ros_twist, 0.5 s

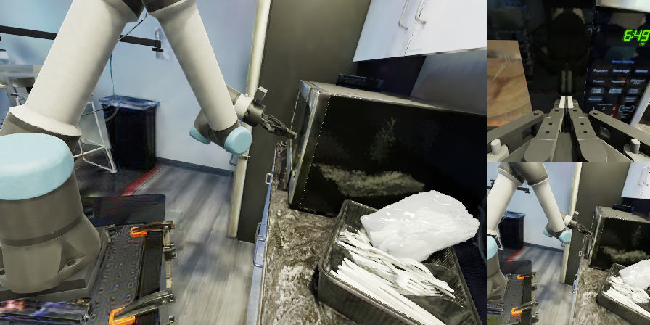R 576 195 196, 84 -42 -34, -45 -89 1, 1. Camera 221 -392 382, 31 86 -41, 95 -28 12

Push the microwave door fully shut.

twist: {linear: {x: 0.006, y: -0.003, z: 0.000}, angular: {x: 0.00, y: 0.00, z: 0.00}}
gripper: {position: 0.000}
